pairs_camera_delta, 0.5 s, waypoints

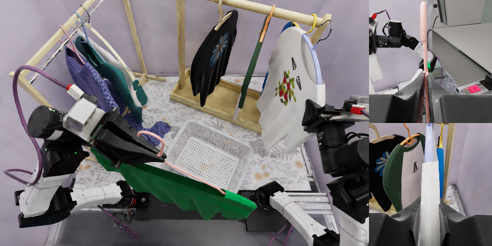R 355 -57 557, 7 -92 38, 100 7 -3, 20. L -50 59 380, 88 12 -45, -35 81 -48, 5. Camera 961, -1 -52 -85

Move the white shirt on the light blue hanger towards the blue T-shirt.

R: position x=-18 y=-63 z=+57 rotation rx=+3.2 ry=+5.8 rz=+10.0 grip=-20 | L: position x=+0 y=+0 z=+0 rotation rx=+0.0 ry=+0.0 rz=+0.1 grip=-5
